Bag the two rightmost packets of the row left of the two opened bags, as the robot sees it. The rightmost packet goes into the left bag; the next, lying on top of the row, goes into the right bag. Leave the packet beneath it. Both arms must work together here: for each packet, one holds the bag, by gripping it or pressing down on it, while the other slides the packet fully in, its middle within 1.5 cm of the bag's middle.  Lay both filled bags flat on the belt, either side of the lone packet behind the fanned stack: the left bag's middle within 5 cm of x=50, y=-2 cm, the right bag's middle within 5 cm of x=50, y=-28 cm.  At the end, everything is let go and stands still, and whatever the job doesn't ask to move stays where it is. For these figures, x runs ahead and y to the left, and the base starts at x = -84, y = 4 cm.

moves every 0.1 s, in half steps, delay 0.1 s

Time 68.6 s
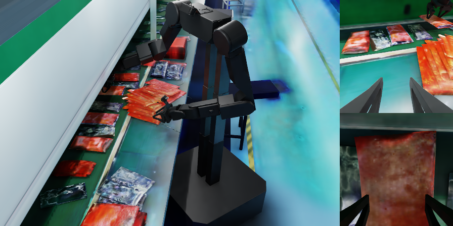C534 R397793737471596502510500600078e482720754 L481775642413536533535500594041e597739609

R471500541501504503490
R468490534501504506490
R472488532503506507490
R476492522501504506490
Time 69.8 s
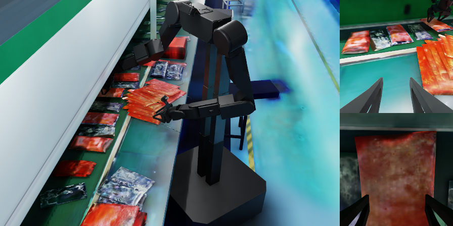C534 R395799742472596503511500599078e478719752 L481775642413536533535500594041e597739609

R478484512501502506490
R479484510500502507490
R484486513
R493492510
R496496507
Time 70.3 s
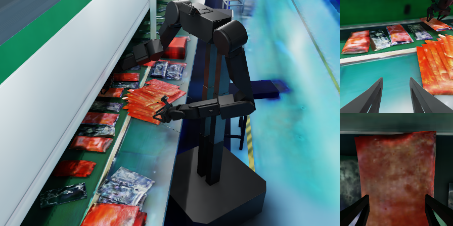C534 R394799742470595503511501599078e477719751 L481775642413536533535500594041e597739609

R496496507
R496496507
R497496505
R498498503
hold
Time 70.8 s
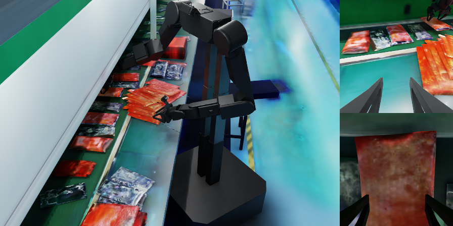C534 R393798743470595503512501599078e477718752 L481775642413536533535500594041e597739609

hold
R500508512
R500514522
R503512521
R501514510
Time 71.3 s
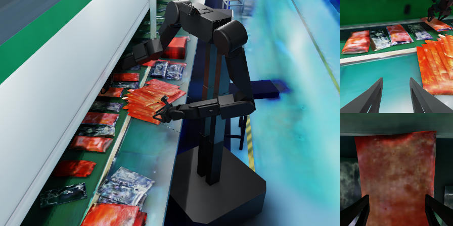C534 R393799745469595503511500599078e477718752 L481775642413536533535500594041e597739609

R497516501
R500520500
R504516498
R505516496
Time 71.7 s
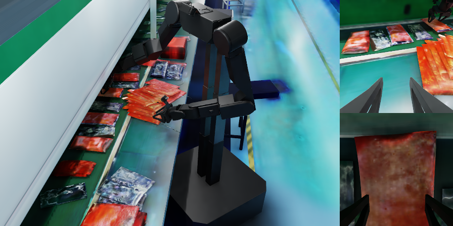C534 R392801747469595503512500599078e475718751 L481775642413536533535500594041e597739609

R503518492
R501520491
R503520492
R504514493
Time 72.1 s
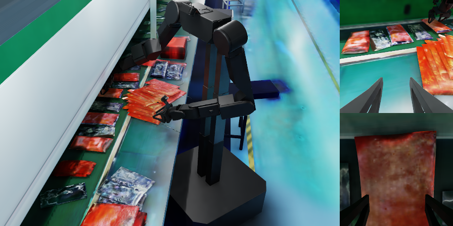C534 R392803748468595503513501599078e474718750 L481775642413536533535500594041e597739609

R507512493
R505508489
R505508489
R503508488
R503508488
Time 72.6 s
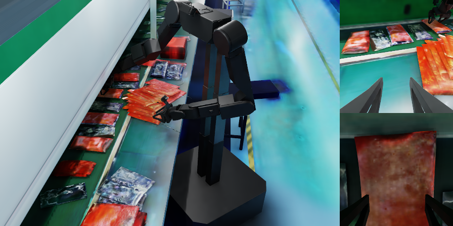C534 R392804748468595504513501599078e474717750 L481775642413536533535500594041e597739609

R504506491
R502504494
R501502498
hold
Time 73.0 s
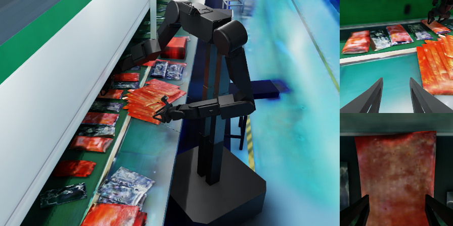C534 R392804747469595503512501599078e473718749 L481775642413536533535500594041e597739609

hold
R501502498501500498524
R500502500500500500524
R498500499500500500521
hold
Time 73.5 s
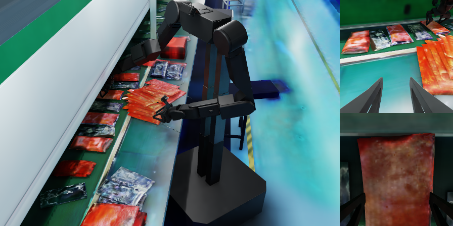C534 R392804747469595503512501599099e473718749 L481775642413536533535500594041e597739609

hold
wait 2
R502486501
R503470499
R501436496
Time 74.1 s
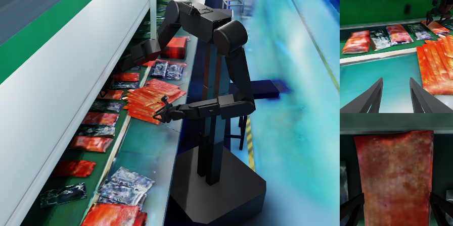C534 R393803746471596504513500599099e475718751 L481775642413536533535500594041e597739609

R508418498
R517408497499496509500
R519402493499496509500
R522424488498496506500
